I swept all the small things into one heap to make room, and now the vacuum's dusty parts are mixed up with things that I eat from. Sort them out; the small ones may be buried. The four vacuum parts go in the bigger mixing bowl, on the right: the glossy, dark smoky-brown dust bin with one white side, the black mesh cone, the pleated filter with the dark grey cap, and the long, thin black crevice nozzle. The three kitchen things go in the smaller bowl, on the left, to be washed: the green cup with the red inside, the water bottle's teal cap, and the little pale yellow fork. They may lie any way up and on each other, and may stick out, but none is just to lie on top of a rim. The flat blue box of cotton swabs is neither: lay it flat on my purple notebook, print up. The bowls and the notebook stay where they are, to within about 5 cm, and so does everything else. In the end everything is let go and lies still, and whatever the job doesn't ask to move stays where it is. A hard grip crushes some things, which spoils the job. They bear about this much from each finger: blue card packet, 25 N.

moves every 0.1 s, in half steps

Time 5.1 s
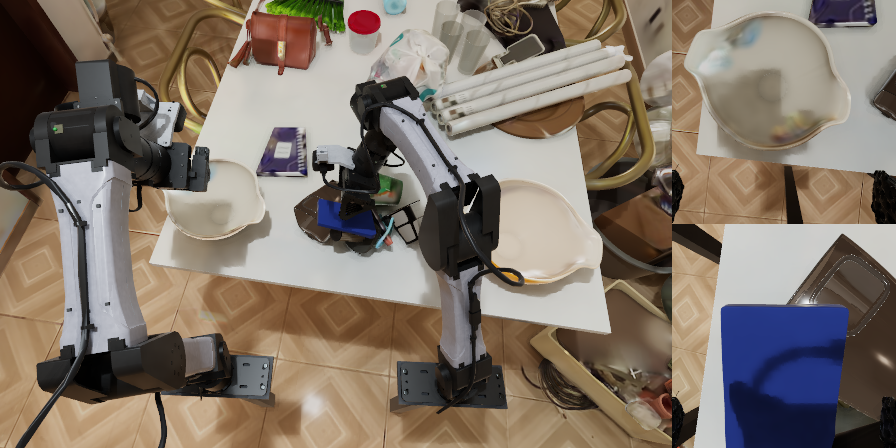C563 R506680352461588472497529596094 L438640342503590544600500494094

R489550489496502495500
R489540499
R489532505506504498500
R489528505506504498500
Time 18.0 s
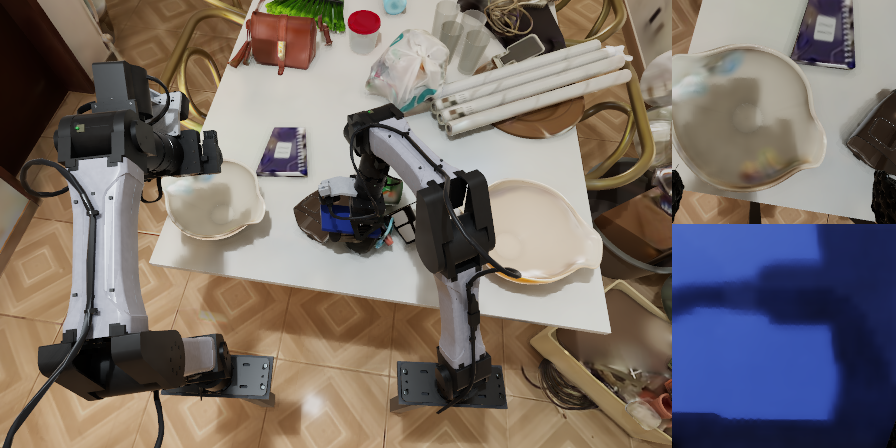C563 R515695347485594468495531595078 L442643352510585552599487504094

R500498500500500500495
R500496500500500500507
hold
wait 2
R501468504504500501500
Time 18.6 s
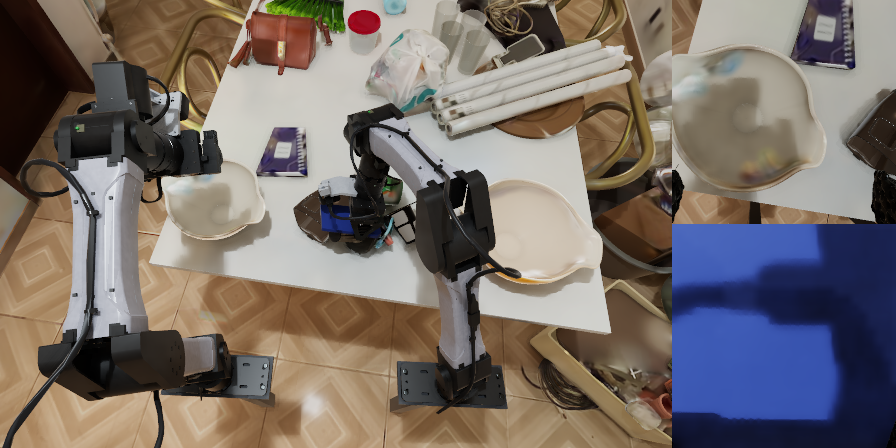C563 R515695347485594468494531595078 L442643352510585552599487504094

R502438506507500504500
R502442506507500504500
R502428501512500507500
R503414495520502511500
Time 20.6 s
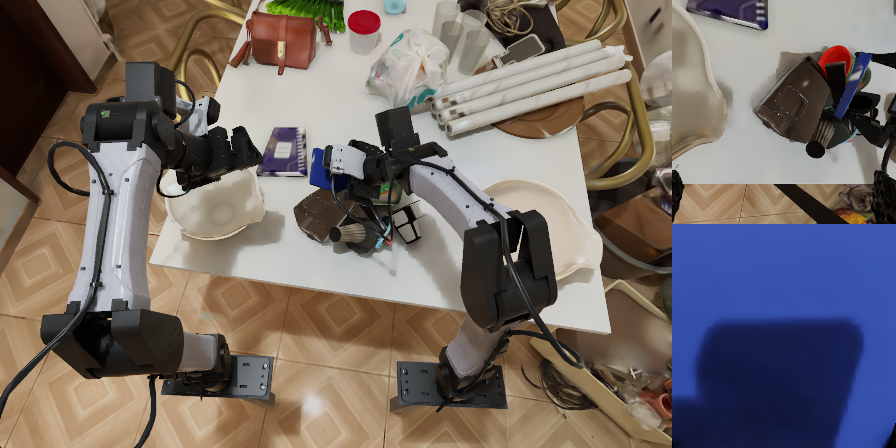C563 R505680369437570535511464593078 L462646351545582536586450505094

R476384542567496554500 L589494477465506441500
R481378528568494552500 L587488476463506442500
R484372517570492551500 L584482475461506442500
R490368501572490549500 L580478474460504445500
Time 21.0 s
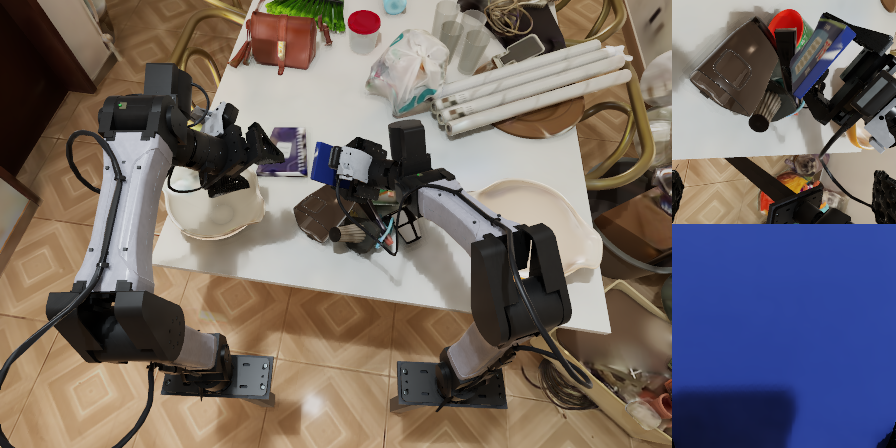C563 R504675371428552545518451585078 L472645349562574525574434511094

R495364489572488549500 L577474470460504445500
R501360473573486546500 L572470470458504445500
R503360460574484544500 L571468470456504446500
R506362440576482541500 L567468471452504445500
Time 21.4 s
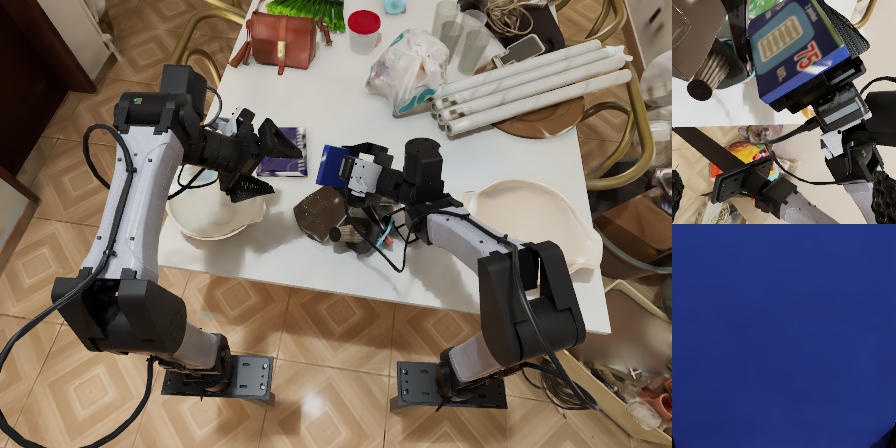C563 R504666366419526552525435572078 L483642345579560512557421523094

R508366431575480537500 L561466475453504449500
R507380442564484530500 L544472479460504459500
R507388444559484527500 L543478482463504465500
R509400443552486523500 L539480485466504468500
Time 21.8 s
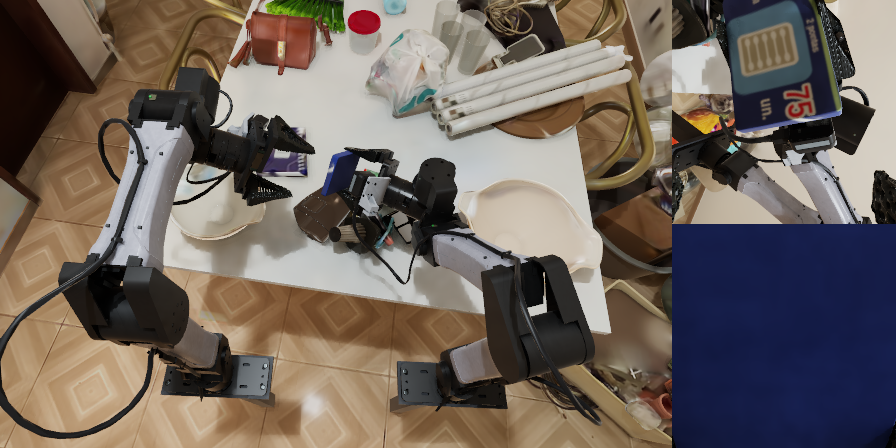C563 R505658359414507550528425559078 L489639343587549503545418535094

R513414440547488520500 L539480485469504469500
R511424451540490516500 L530486490475502476500
R507432465533494514500 L528496494480500481500
R508442475526496511500 L528504496485500483500
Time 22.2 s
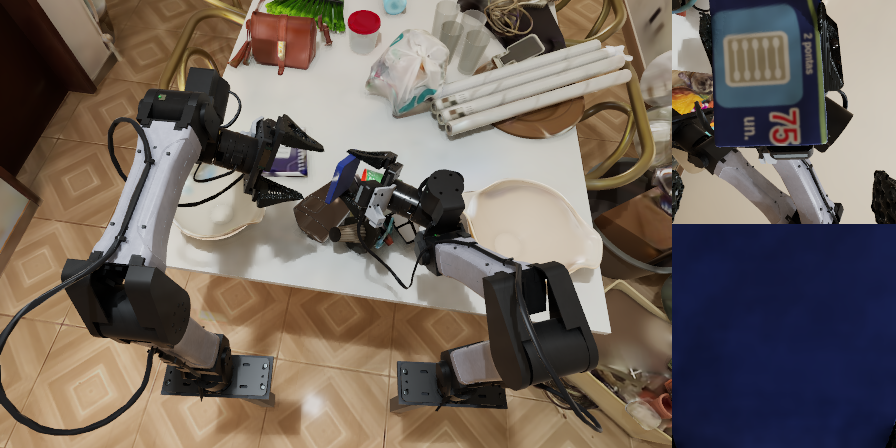C563 R506654355412498547530420553078 L494637342590543498540418542094

R508450477522496511500 L529508498490502486500
R506454478521496509500 L526504497492502488500
R507456479519498509500 L524498496496502487500
R506460484519498507500 L523498492496500487500
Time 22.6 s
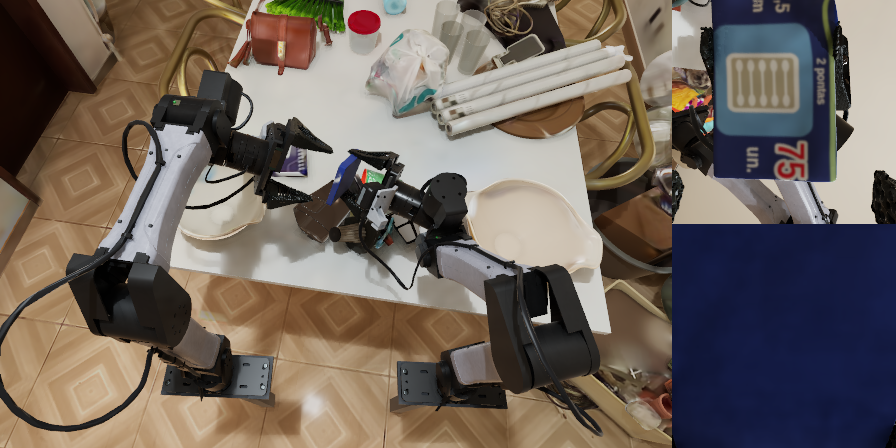C563 R506652353412495546531419550078 L497640342591542497539420545094

R505466488516498506500 L522498490497502488500
R502474493514500505500 L516490489501502487500
R501484496509500502500 L510488491501502487500
R499490498 L506490490501502489500
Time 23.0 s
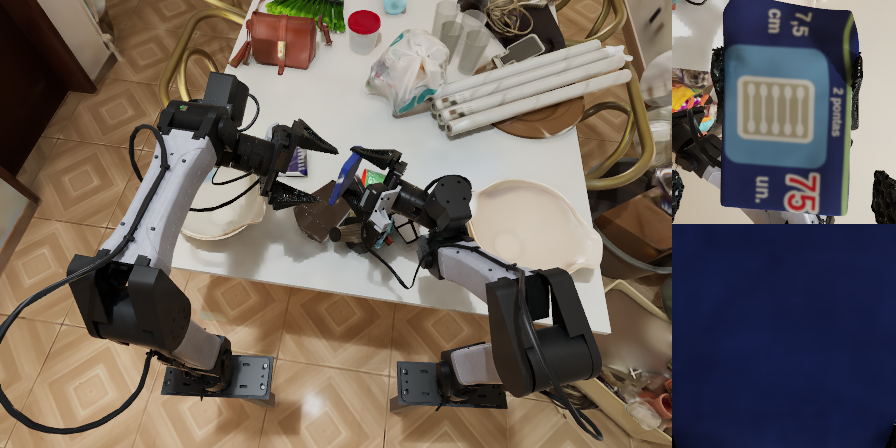C563 R507648352411491545532418546078 L499640342591541497538420546094

R500496500 L505490488499502490500
L505490486499502490500
L505490486499504490500
L503490489500504492500
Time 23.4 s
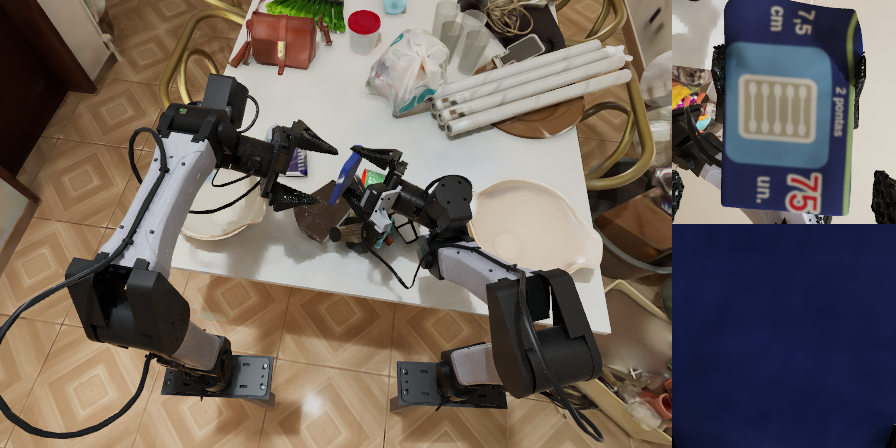C563 R507648352411490545533417545078 L499640342592539497536419546094

L502492493500502494500
L501496496
hold
hold
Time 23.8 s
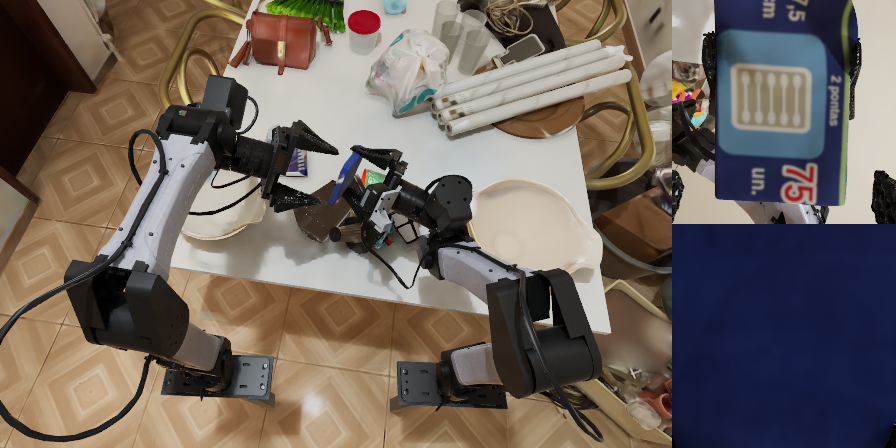C563 R507648352411490545533417545078 L499639341593537496535418546094

hold
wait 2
L511504501
L521506502
L527508501
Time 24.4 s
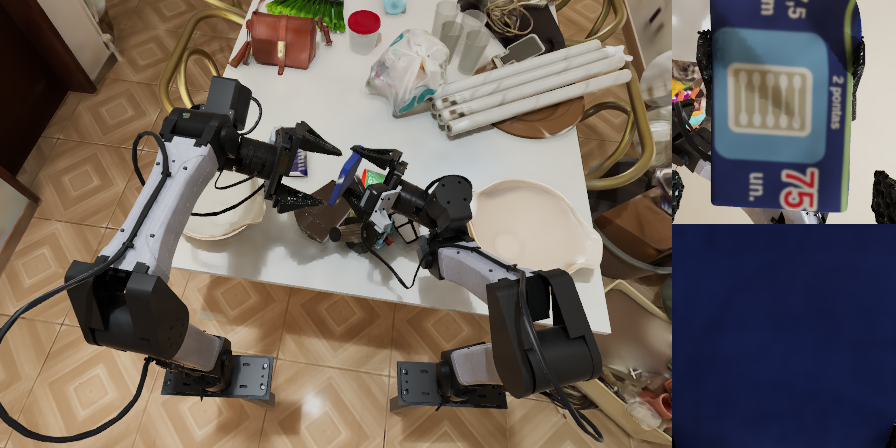C563 R507648352411490545533417545078 L501639341593536495534418546094

L524508504502500501500
L519510507
L517510510
L519512509501496504500
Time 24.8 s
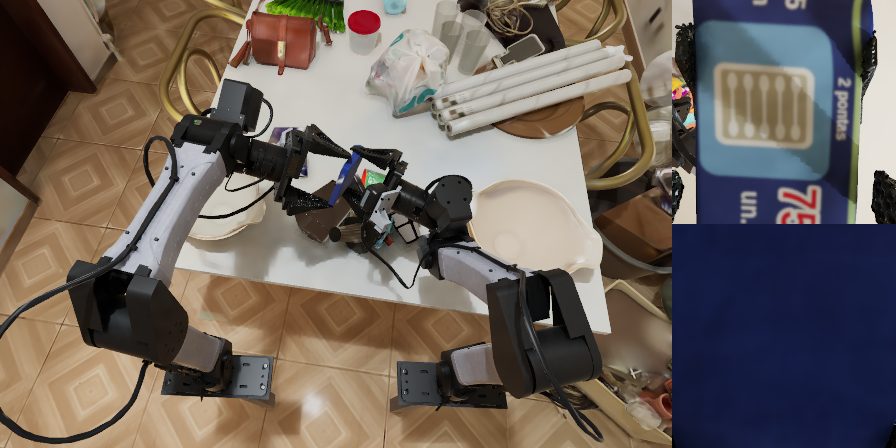C563 R507648352411490545532417545078 L505640340593535494534418545094

L519512509502496506500
L511510509504494505500
L510512512504494507500
L510512512504492507500
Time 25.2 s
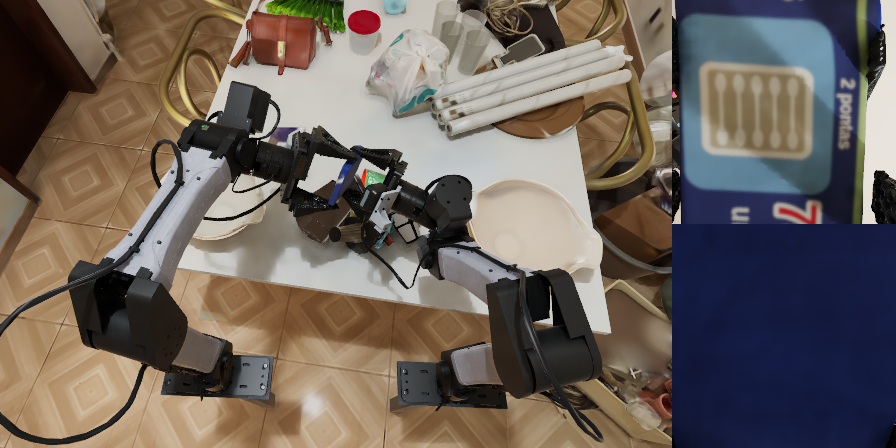C563 R507648352411490545532417546078 L508640339594534493534417545094

L510512512504494507500
L511514511502494508500
L512514513504494507500
L510516512504494507500
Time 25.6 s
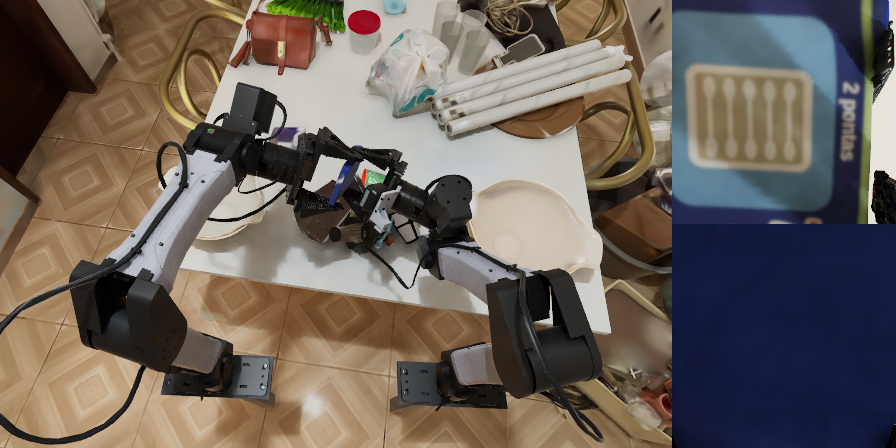C563 R507648352411491545532417546078 L510641339594534492534417545094

L506514513504492507500
L500510515504492507500
L499506513504492507500
L499508513504494507500
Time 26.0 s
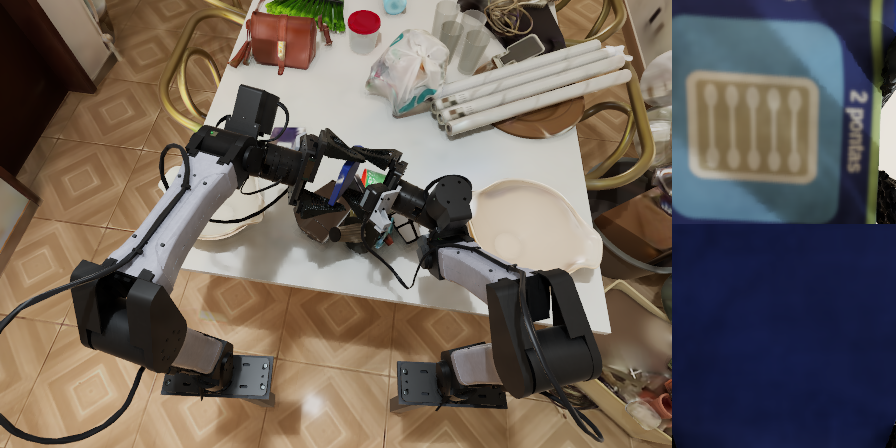C563 R507648352411491545532417546078 L510642339594535493534418546094

L499508513504494507500
L499506511504496505500
L498504507
L499502504
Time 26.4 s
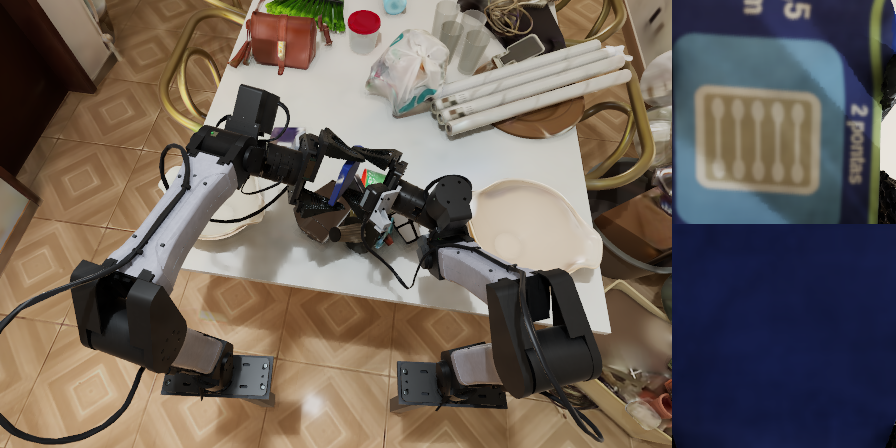C563 R507648352411491545532417546078 L510643341593537495535418545094

hold
hold
L501498502500500500495
L500498500500500500495
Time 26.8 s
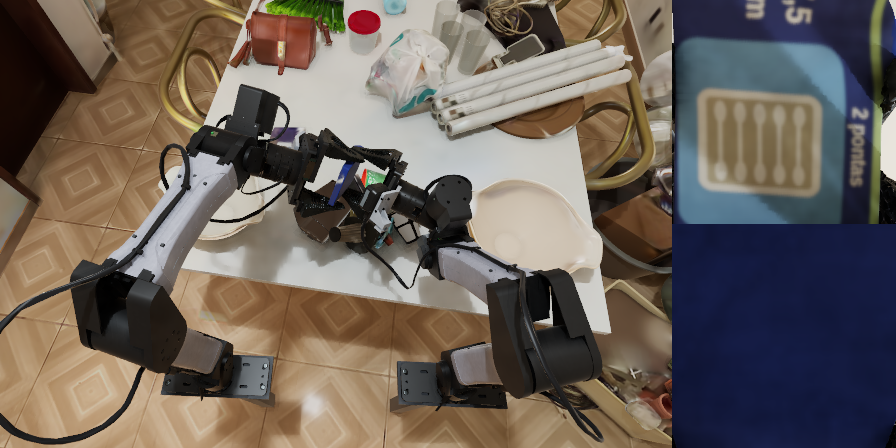C563 R507648352411491545532417546078 L510643341593537496535418545091

L500498500500500500495
L500498500500500500495
L500498500502500499495
L500498500502500499495
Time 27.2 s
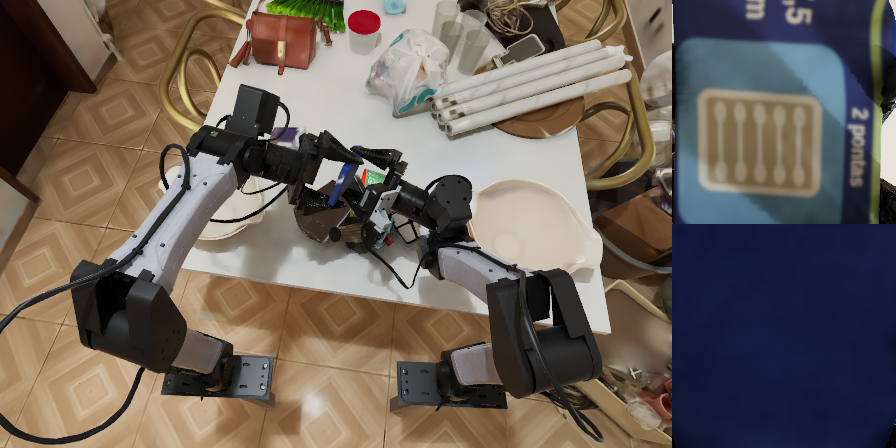C563 R507648352411491545532417546078 L510643341593537496535418545084

L500498500500500500495
L500498500500500500495
L500498500500500500495
L500498500500500500495
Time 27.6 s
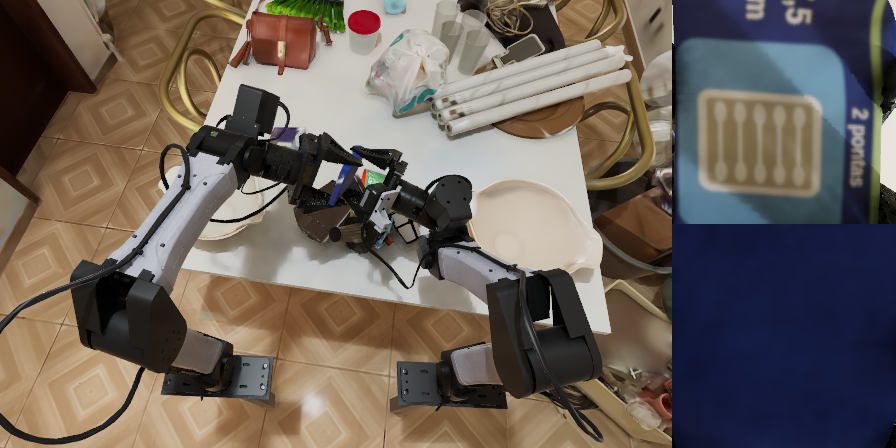C563 R507648352411490545532417546078 L510643341593537496535418545077

L500498500500500500495
L500498500500500500495
L500498500500500500495
L500498500500500500507
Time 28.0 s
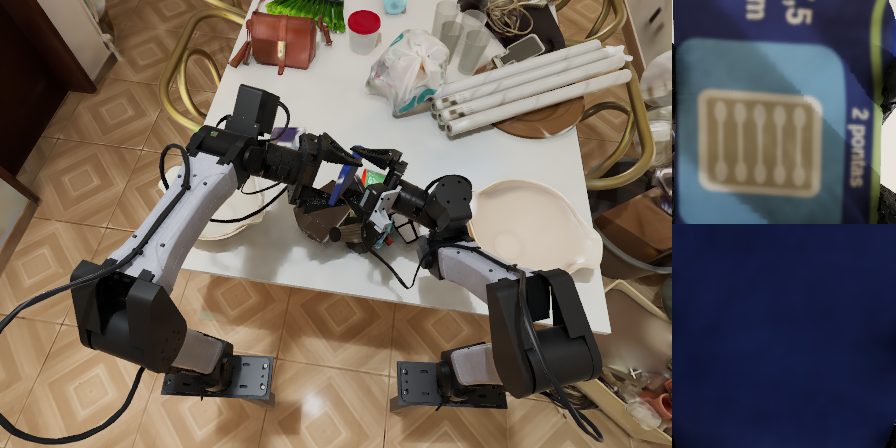C563 R507648352411490545532417546078 L510643341593537496535418545077

hold
hold
hold
R500500500500500500516
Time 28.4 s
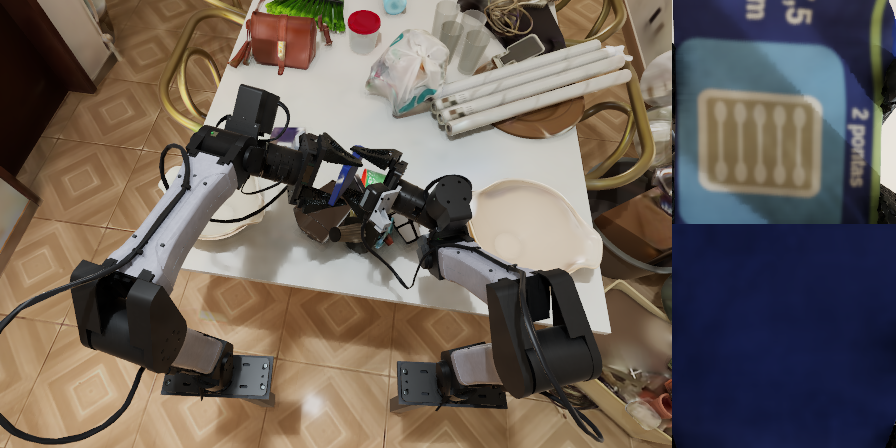C563 R507648352411490545532417546081 L510643341593537496535418545077

R500500500500500500516
R500500500500500500510
hold
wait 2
R528502488
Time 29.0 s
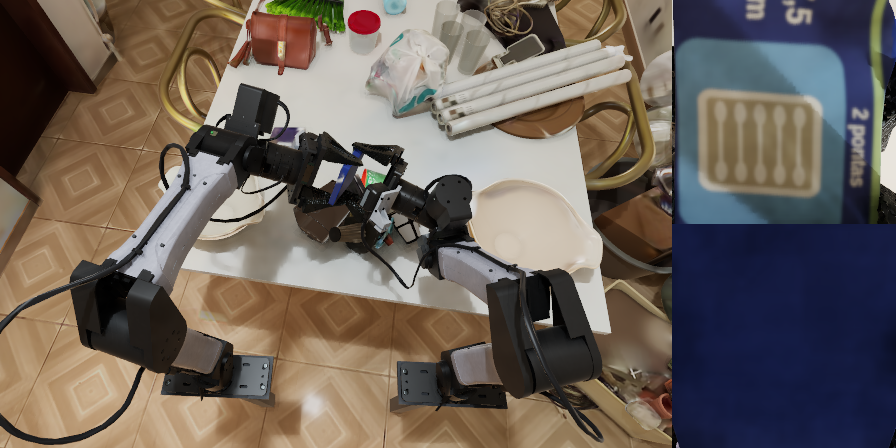C563 R507648352411490545532417545093 L510643341593537496535418545077

R554504477
R564506470
R569520473487500504495
R572526484474500505495
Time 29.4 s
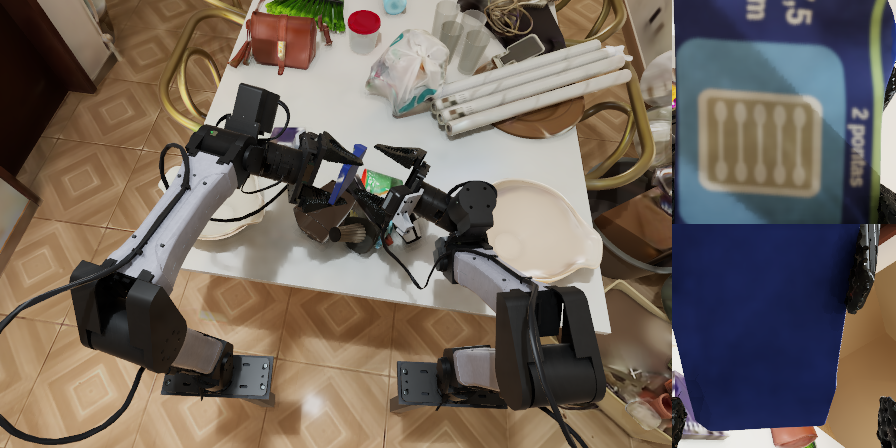C563 R518647351413491548534417545091 L510642341593537496535418545077

R554530514460502507494 L497514518508498508500
R529534538450502508494 L494526537519496517500
R507536556442502508494 L491538557530494527500
R507540571438506509494 L488554570534494534500
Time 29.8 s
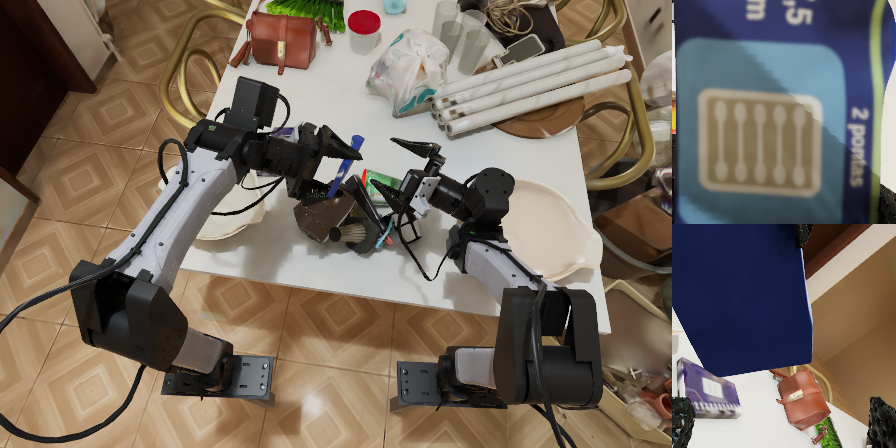C563 R524647357414496551537425555082 L509642345590543503539416536077

R507556571432508509494 L482570576534496540500
R511568570427512508494 L477574575535498544500
R512568567427514506494 L472570572536500546500
R513568563426516504494 L470568571536502546500
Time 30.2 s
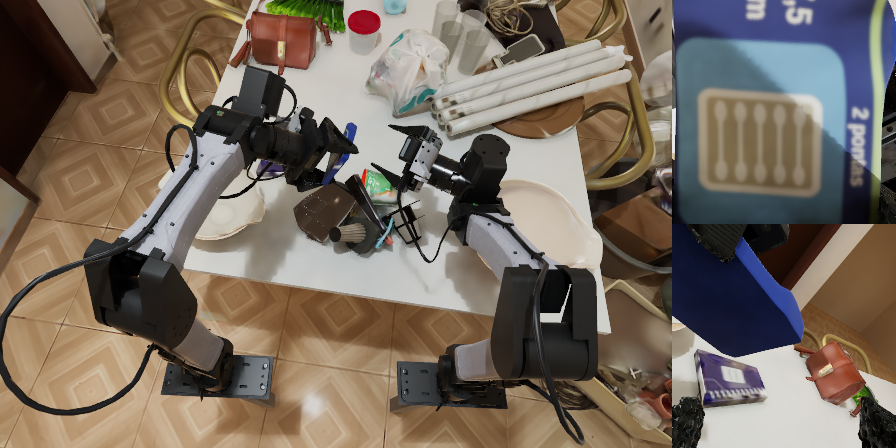C563 R524650368416508553540443572074 L507649355580558514555419522077

R515570554428518503494 L465566570534504549500
R515576548428518501494 L463568568533506551500
R515578539428518501494 L459568568529508552500
R513578534427516499494 L456568564527508553500
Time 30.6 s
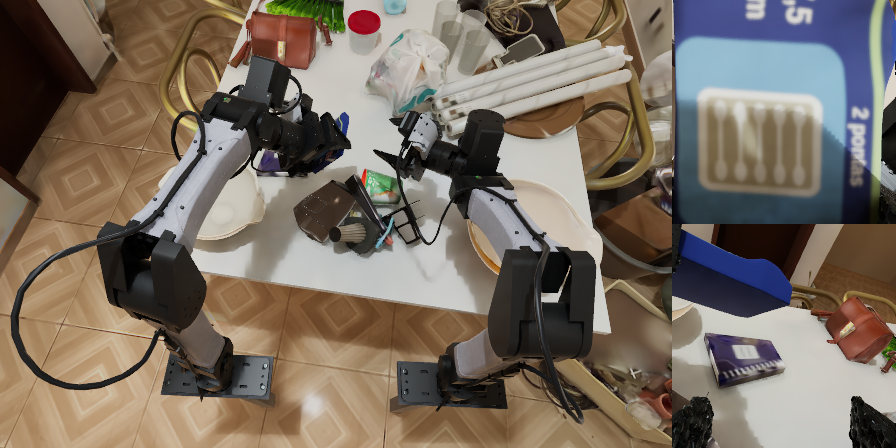C563 R526654376419522555545464581065 L502655365567571524571430508077

R513576523427516499494 L453566563526510555500
R513574517427516499494 L450566559526512555500
R514576506427516497494 L448562558524512556500
R513574501429514497494 L447562556520514557500
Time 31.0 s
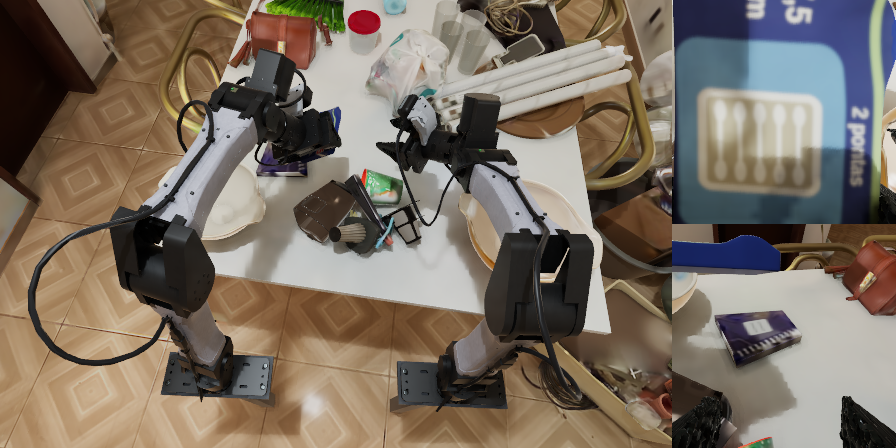C563 R528659380423538552550486585057 L496660373550580532585448495077

R512572490428514495494 L445558557518514559500
R512570484428514495494 L443558555517516560500
R511568474428512493494 L440558552515516560500
R512566470428512493494 L437556551513518561500
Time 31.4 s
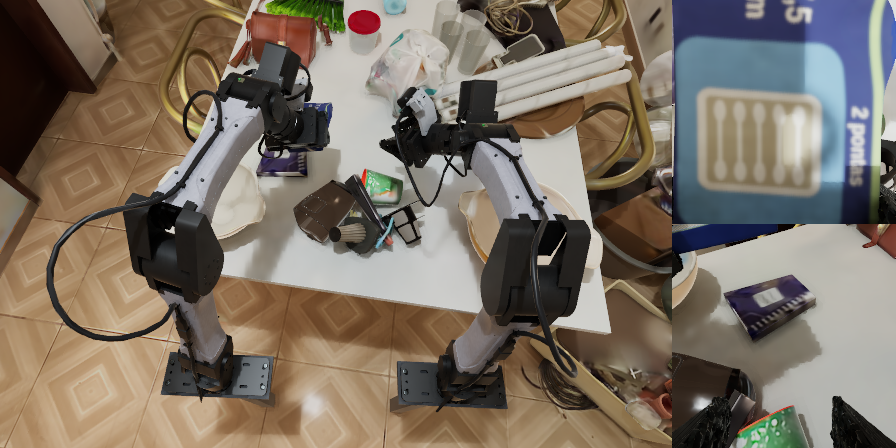C563 R529662381426551545554504584050 L491663380534586537594469486077

R510562462432510494494 L436560559509516556500
R511558458436510495494 L434564568506514550500
R509554456441508496494 L436566570502510543500
R507548459445508495500 L434572570499506534500
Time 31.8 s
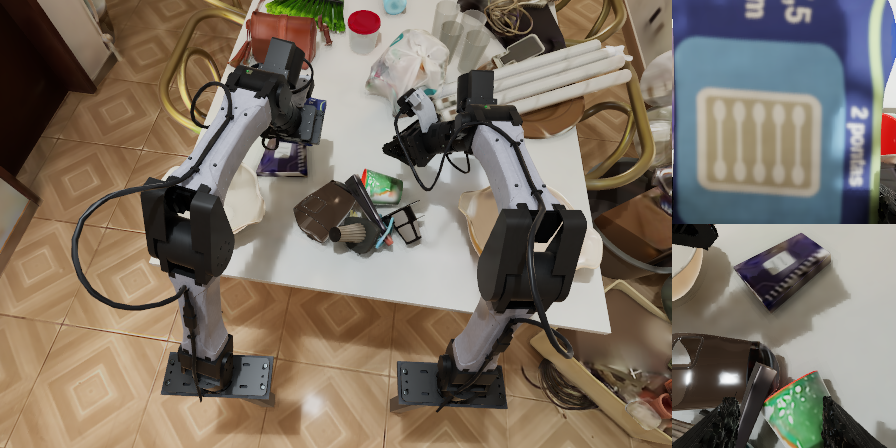C563 R531665378430563534558523578041 L484669390517590541597492477077

R507544459446508494500 L432574571496504524500
R509540456446508494500 L435576572497502518500
R506538461455506496500 L451564557497502513500
R505536457453506496500 L460574551497502511500
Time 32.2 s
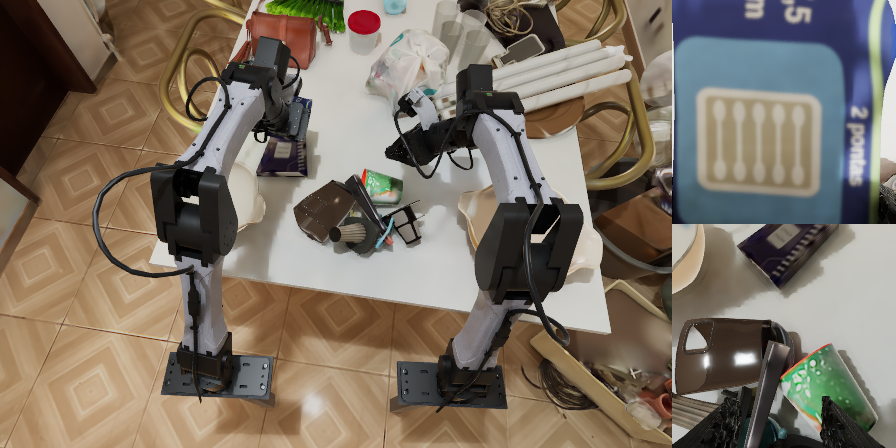C563 R532666375433569526561532572040 L476676398512591540597497476077

R506536453451504495500 L467580553500502508500
R506532453448504494500 L468584559502502506500
R506544446446504494500 L469596552
R507552442446506494500 L476596540
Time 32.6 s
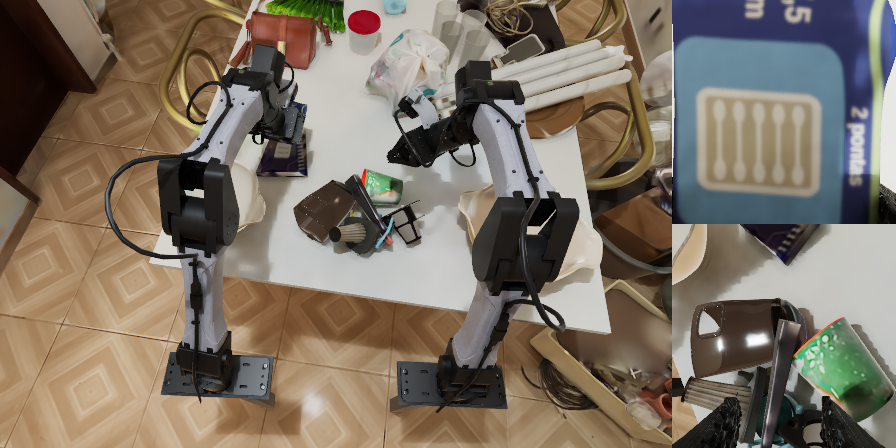C563 R533667372435574516563541565040 L472685403510591539597499476077

R507558442448504494500 L486592531
R504550453457504495500 L491586519
R503550466466502497500 L492584515
R501552473475502499500 L490582509
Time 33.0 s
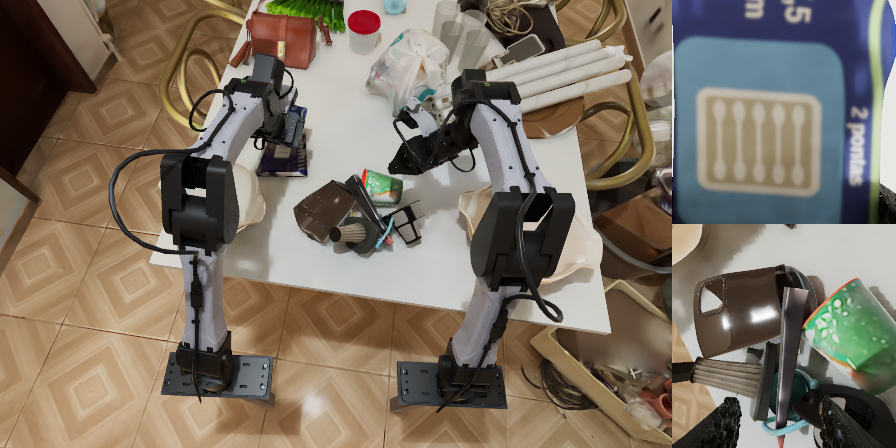C563 R534670368437577508565547559040 L472690405511591541597500475077

R499554475477502498500 L490582507
R497558476477502500500 L489580505
R499558480481502499500 L489576505
R498556484484502500500 L488574503
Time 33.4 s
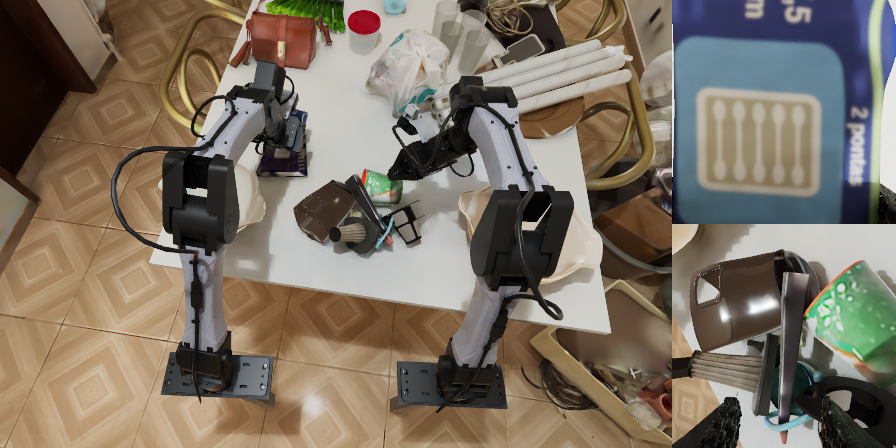C563 R534674366437578504566550557040 L472695406511590541597500475077

R498554486485500500500 L488572501
R497552488485500500500 L488574501495500504500
R497548488487500499500 L488570501495500504500
R498544486485500500500 L488566501495500504500
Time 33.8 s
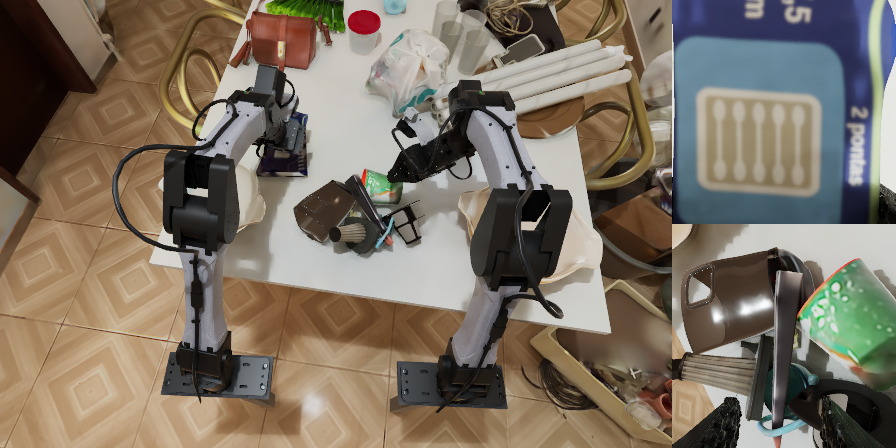C563 R534676366437578505566549557040 L472697406511590542597500475077

R498542486485500500500 L487562499495500504500
R496538487485500500500 L487560499495500504500
R498538484485500500500 L487558497493500504500
R498538484485500500500 L487556497493500504500
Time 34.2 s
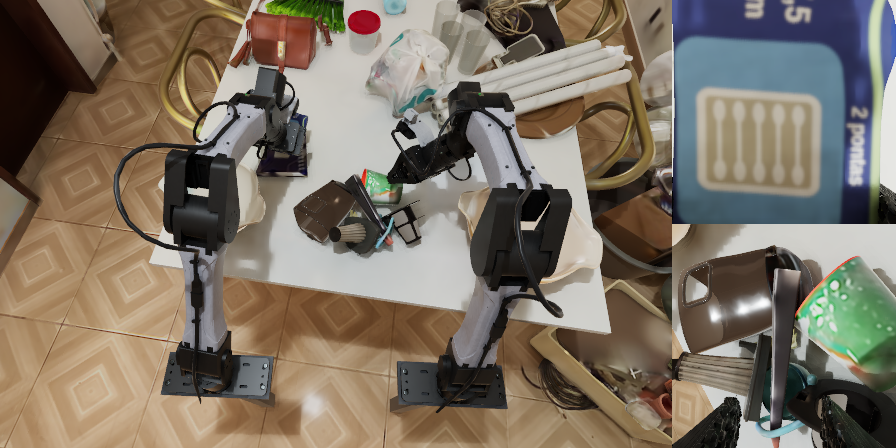C563 R534678366437578504566550557040 L472699406511590542597500475077

R496534487485500500500 L487550497493500504500
R498522492490500501500 L489532497
R498510494 L494510502
R498500494 L499496504
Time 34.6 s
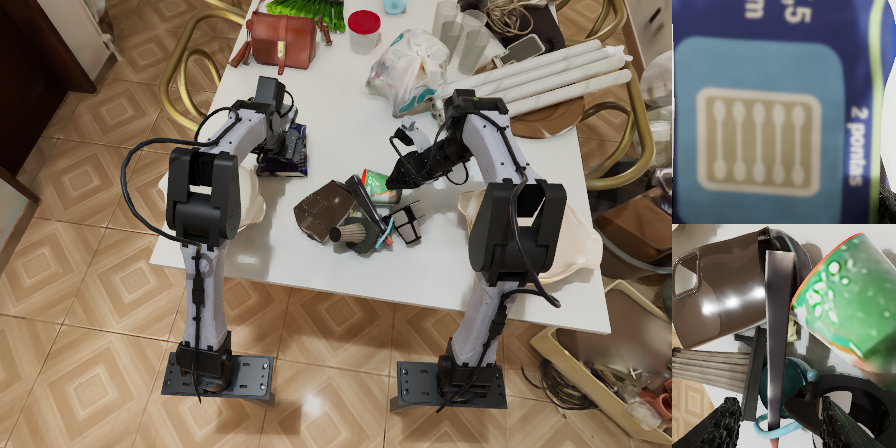C563 R534682365437578500566553554040 L470705405510592539597500475077

R499498496 L501494504
R499496498 L500494500
R499496498 L500494500
R499496498 L500494500
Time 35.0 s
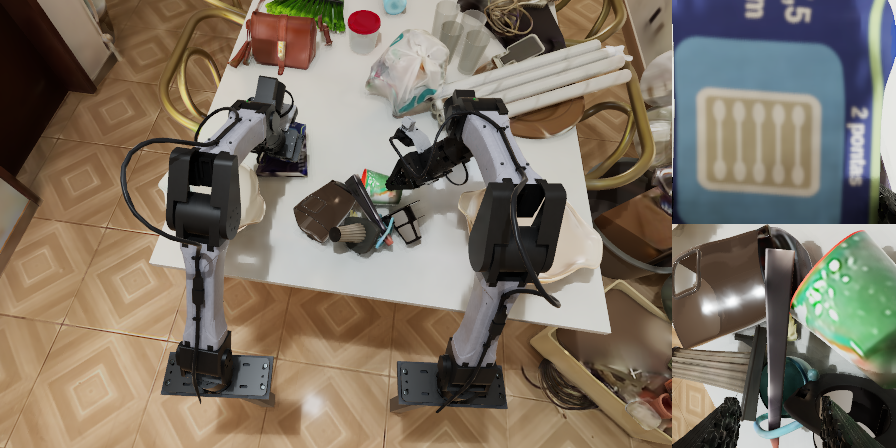C563 R534682365437578500566553554040 L470705406509592539597501475077

R499496498 L500494500
R499496498 L502494499
R499496498 L502496499
R499496498 L502496499
R499496498 L502496499
R499496498 L500496500
R499496498 L502496499
R499496498 L500496500
R499496498 L500496500
L500496500
L500496500
L500496500
L500502500
L500508500
L500512500
L500518500
L502524499
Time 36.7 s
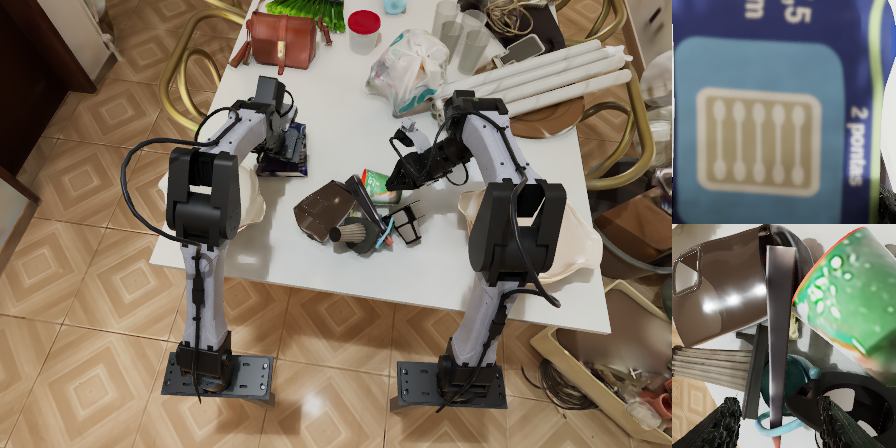C563 R534682364437578500566553553040 L470705406509591539597501475077

L500528500
L499532498
L500536500
L500536500
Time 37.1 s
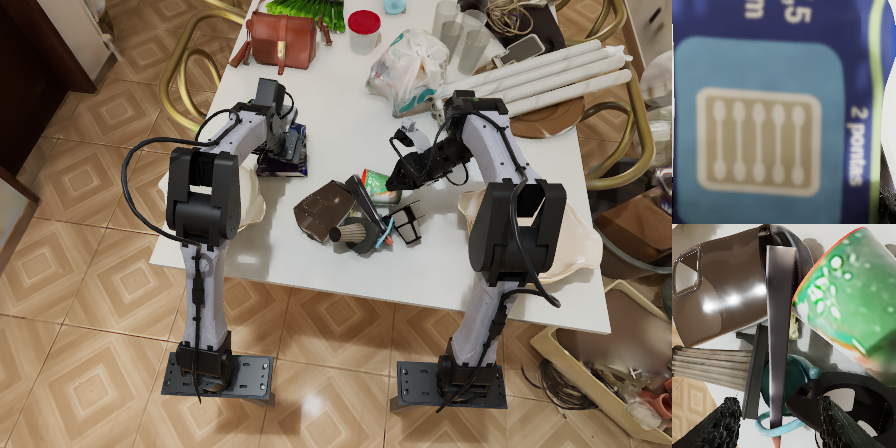C563 R534682364437578500566553553040 L470706406509591540597501475077

L499540498
L501546498
L501548496
L499548498
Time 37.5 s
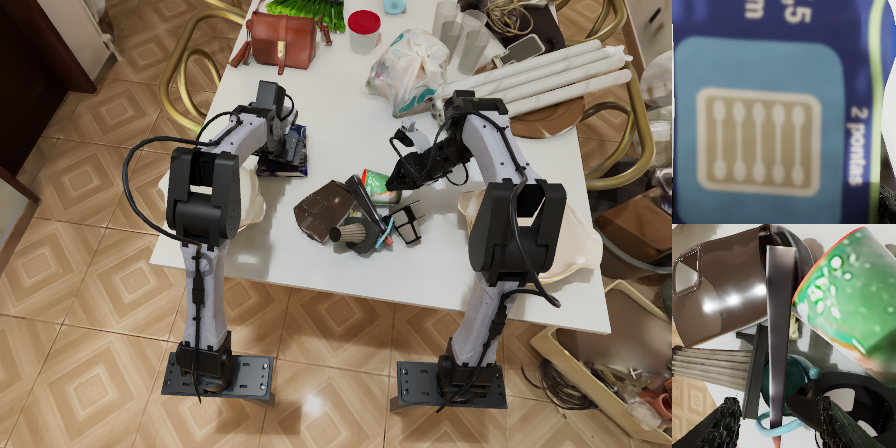C563 R534682364437578500566553553040 L470708406510591541597501475077

L499552498
L499552496
L498556494
L498562492
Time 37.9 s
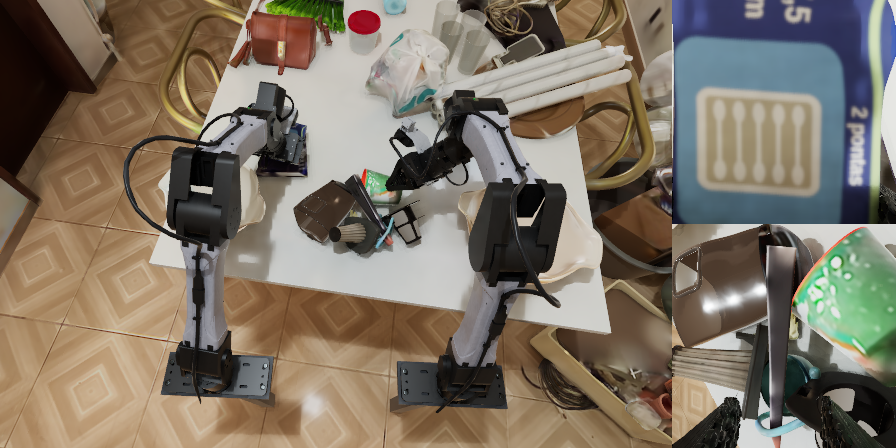C563 R534682364437578500566553553040 L471708407510590543597501475077

L499566488492498500500
L500500500500500500500
L500500500
hold
hold
